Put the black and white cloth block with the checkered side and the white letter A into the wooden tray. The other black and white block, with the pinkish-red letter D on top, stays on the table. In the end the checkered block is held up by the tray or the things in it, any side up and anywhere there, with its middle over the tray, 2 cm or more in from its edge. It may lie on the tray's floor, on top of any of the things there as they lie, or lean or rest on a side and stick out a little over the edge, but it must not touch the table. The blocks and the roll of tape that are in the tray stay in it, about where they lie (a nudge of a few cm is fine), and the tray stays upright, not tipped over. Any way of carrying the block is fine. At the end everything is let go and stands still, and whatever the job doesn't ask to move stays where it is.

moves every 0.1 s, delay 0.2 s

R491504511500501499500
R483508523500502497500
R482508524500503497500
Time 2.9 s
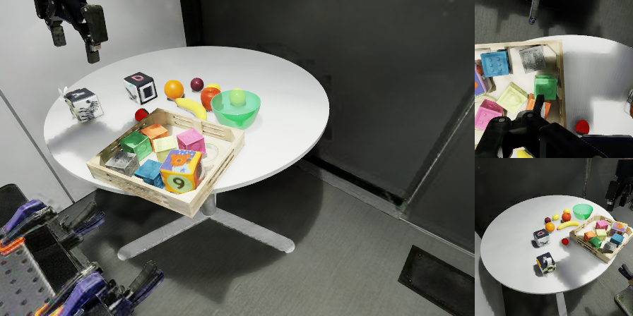C542 R420553381479598499414482548087e386439283

R478511531500503497500
R477512535500504497500
R477513538499504497500
R476514540499504497500
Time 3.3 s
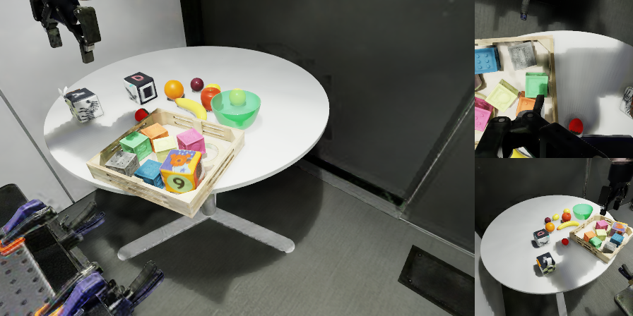C542 R414556387481598500414484549087e386440287

R476515542499504496500
R477516541499504496500
R476517542499505496500
R476517542500505496500
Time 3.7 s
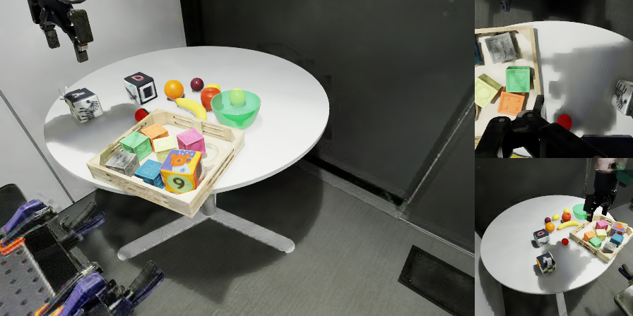C542 R405560398484599500415486551087e388441294

R476517542500505496500
R476518542500504496500
R475519542499504497500
R476519541499504497500
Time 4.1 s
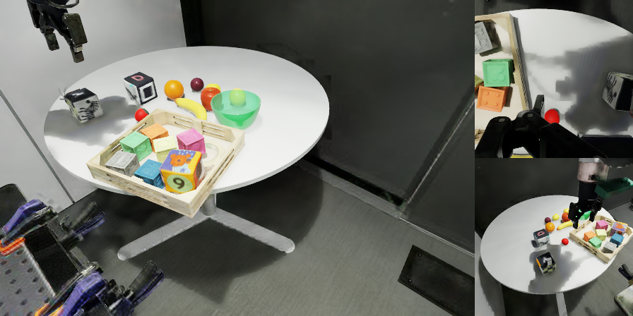C542 R397564408488599500416489554087e390444303

R476520542500505497500
R476522543500505496500
R476522541500505496500
R476524541500504496500
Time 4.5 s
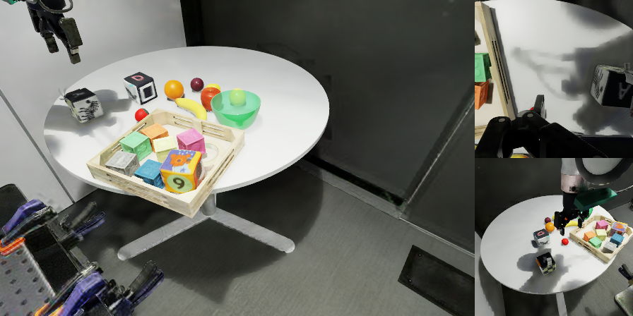C542 R390570419490600500418492556087e391448313

R476526541500504497500
R478526540500504497500
R479530539500505497500
R481531538500505496500
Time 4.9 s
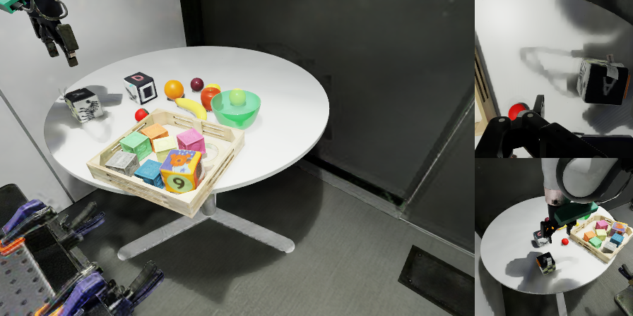C542 R381576428493600500419494558087e391454323

R484531535500505496500
R489525528500504496500
R494523522500503497500
R498521517500503497500
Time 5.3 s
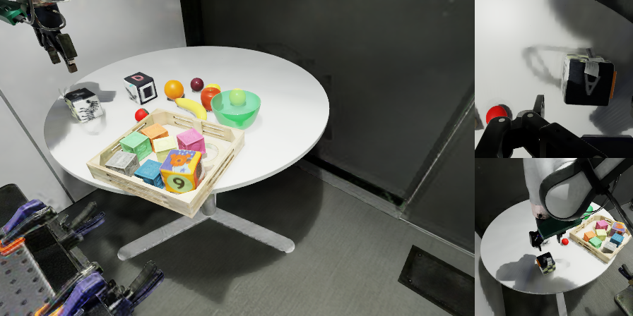C542 R375585437496600500420497561087e390461332

R500519514501503497500
R500517512501503497500
R500515510501503497500
R500513509501502497500
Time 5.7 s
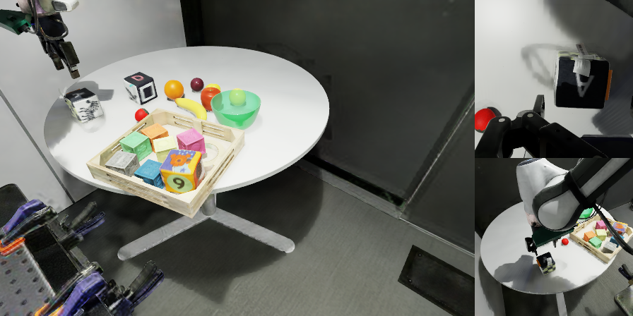C542 R373590440497600499421498562087e389465337

R500511508501502497500
R501511508500502497500
R501511508500502497500
R501509507501502497500
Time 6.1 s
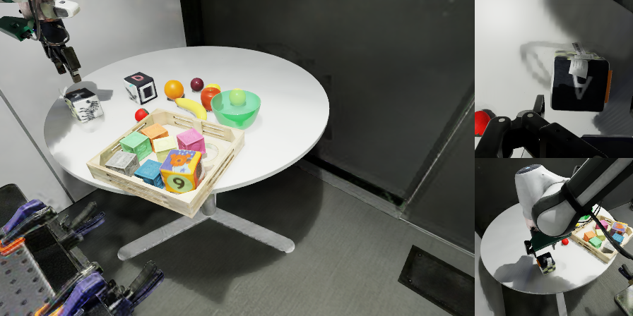C542 R372593441498600499422498562087e389468339

R502506505501502498500
R503504504
R503502504
R503501504
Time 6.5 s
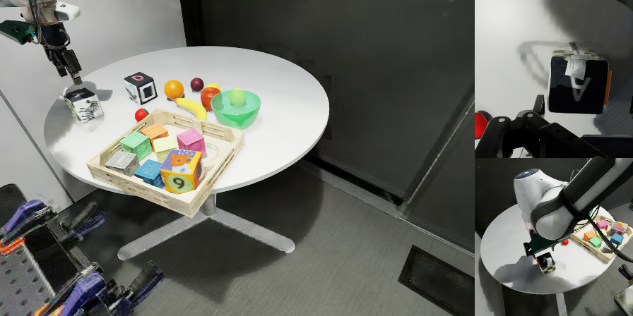C542 R372595442498600499422499562087e388469340

R503501504
R502502503
R501502502
hold
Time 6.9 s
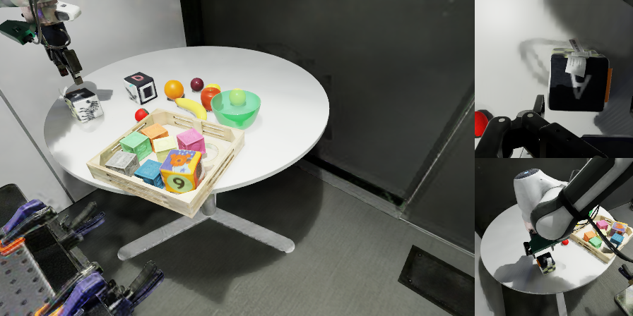C542 R373595442499600500423499563087e388469340

hold
hold
hold
hold
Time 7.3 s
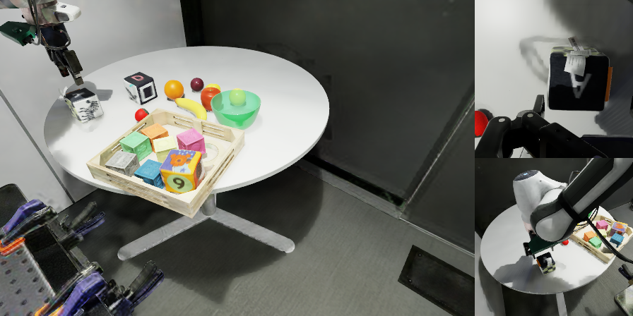C542 R373596443500600500423499564087e387470341

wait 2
R500509501
R500518502
R500526503
R500531503
R500531503
R500528503
R499525503
